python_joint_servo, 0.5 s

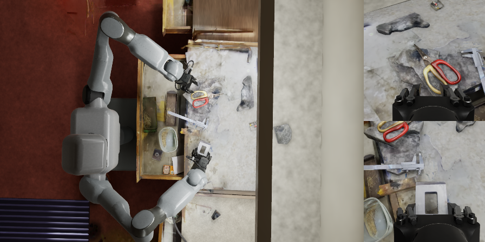R joints 68 64 -120 93 98 -24 -30, 533 -57 86, 14 40 -91, 94 -34 0, 63. L joints 88 31 -46 -115 -116 37 -10, 483 282 117, 46 -20 -87, -40 -92 0, 43. Camera 373 82 2004, 2 1 -100, 100 2 2
right.servo_j([1.185, 1.115, -2.086, 1.628, 1.714, -0.416, -0.519])
right.gripper.move(0.063)
left.servo_j([1.540, 0.546, -0.797, -1.998, -2.027, 0.644, -0.167])
left.gripper.move(0.043)

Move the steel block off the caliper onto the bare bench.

right.servo_j([1.125, 1.015, -2.192, 1.459, 1.612, -0.338, -0.647])
right.gripper.move(0.022)
